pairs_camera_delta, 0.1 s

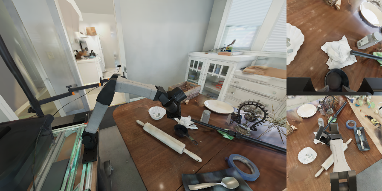R 211 150 635, 51 40 76, 86 -13 -50, 31. Camera 555, -3 -88 -47

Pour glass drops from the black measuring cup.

position x=-2 y=-17 z=-6 rotation rx=+0.9 ry=+0.5 rz=-2.1 grip=+2
